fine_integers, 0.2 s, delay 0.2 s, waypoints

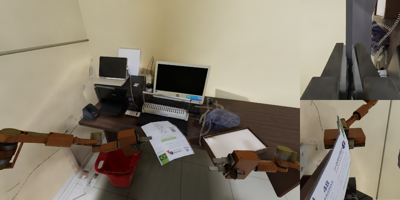R 472 -277 133, 1 100 0, 0 0 100, 57. L 612 7 121, 17 -98 13, 2 -13 -99, 1. Base. Camera 162 0 684, 82 1 -57, 2 -100 1
47196,-27689,13251,43,22178,22165,5665,61224,701,12137,-1723,19878,-22612,100,0,0,0

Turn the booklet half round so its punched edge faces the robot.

47137,-24690,13251,43,22157,22177,5512,57166,3622,15137,2148,22241,-24128,0,-45,-8,-3
